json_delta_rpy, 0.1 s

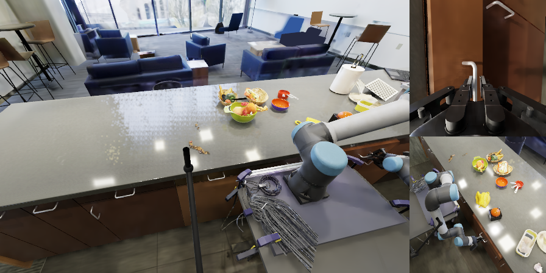R 137 -674 -98, 74 -20 -64, -65 2 -76, 13. Camera -269 543 721, 71 -17 -68, -24 -97 0

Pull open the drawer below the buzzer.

{"arm": {"position": {"x": -5.8, "y": 0.1, "z": 0.1}, "rotation": {"roll": 0.0, "pitch": 0.9, "yaw": -0.1}}}
